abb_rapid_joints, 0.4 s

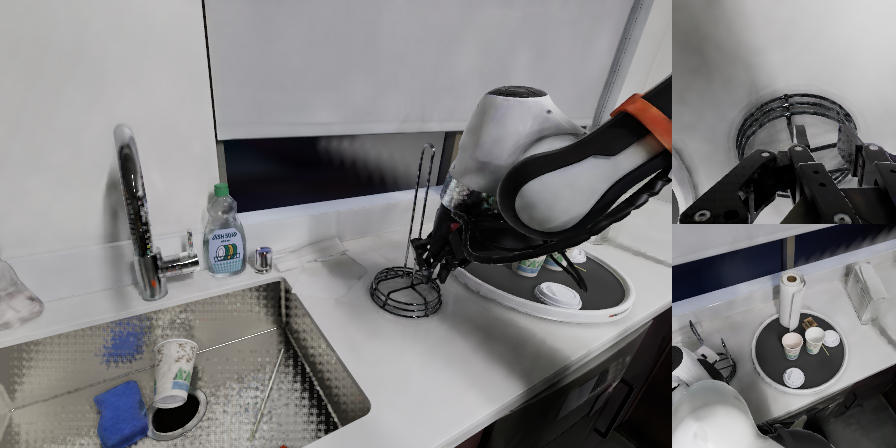R joints 7 6 12 -135 -17 154 43, 540 175 119, 26 -2 -97, 18 98 3, 26. Camera 125 554 450, 85 -35 -40, -37 -93 5
MoveAbsJ [6.8,6.1,11.7,-134.9,-17.1,154.0,42.7], vmax, fine, tool0;
g_MoveTo 25.6;

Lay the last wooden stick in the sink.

MoveAbsJ [2.5,2.0,9.3,-140.7,-12.7,160.5,29.6], vmax, fine, tool0;
g_MoveTo 25.9;
